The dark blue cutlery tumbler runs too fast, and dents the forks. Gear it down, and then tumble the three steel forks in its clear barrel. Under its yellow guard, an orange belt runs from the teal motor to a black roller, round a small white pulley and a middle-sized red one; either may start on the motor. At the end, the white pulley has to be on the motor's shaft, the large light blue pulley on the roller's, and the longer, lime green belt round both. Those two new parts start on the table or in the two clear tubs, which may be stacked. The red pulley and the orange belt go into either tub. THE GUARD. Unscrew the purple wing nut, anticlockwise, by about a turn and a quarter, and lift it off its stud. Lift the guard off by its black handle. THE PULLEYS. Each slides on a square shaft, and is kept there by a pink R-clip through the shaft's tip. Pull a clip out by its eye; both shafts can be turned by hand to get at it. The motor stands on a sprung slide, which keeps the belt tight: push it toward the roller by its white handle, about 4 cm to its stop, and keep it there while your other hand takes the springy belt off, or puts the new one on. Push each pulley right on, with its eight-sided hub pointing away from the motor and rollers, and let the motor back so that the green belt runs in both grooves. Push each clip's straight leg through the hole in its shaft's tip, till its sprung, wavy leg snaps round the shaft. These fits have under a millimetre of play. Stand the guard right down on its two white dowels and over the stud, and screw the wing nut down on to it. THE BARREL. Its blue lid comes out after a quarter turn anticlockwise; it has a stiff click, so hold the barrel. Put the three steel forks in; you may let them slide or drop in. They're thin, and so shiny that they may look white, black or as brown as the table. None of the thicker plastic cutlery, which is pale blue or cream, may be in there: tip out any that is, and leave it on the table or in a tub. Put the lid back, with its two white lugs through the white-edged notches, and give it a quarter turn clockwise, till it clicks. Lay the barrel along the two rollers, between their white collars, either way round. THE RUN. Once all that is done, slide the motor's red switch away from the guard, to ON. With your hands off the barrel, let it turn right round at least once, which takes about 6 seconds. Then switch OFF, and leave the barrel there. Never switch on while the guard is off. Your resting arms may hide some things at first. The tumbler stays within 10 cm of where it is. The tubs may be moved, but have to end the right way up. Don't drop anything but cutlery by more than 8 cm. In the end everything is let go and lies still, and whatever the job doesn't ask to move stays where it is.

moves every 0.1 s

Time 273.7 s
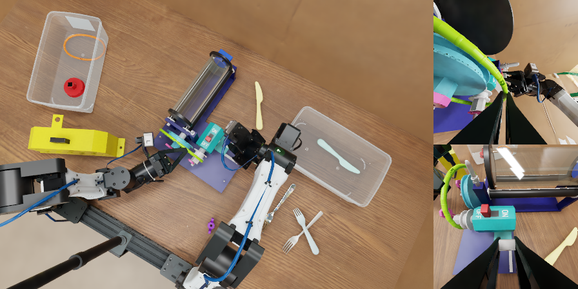C581 R507713289441569542559501581022 L478704281588504547513402483006

R486500510 L504510499500510503494
R486500510 L503510497500507503494
R486500510 L502510498500505503494
R486500510 L501510500500503503494
R486500510 L501510501500503503494
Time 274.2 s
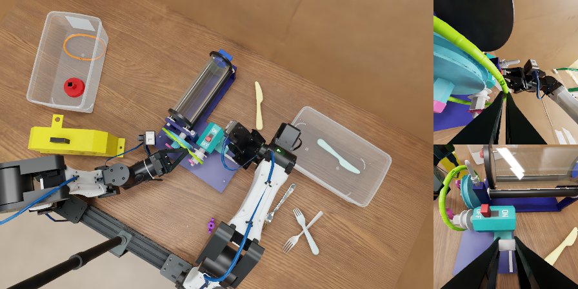C581 R507713289441569542559501581022 L479704280591504542512402482006

R486500510 L501510501500502503494
R486500510 L501509501500501503494
R486500510 L500506500
R486500510 L500503501
R486500510 L500502501
